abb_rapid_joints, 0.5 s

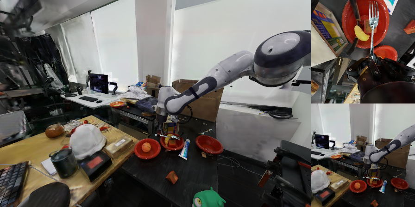R joints -14 77 32 -66 -36 137 -19, 735 129 105, 3 11 -99, -63 77 7, 14. Camera 324 527 565, 70 -62 -36, -66 -75 1
MoveAbsJ [-13.6,76.5,32.2,-65.6,-36.2,136.5,-19.3], vmax, fine, tool0;
g_MoveTo 14.2;

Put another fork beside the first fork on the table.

MoveAbsJ [-20.3,67.3,33.4,-78.4,-38.1,136.9,-21.4], vmax, fine, tool0;
g_MoveTo 0.4;
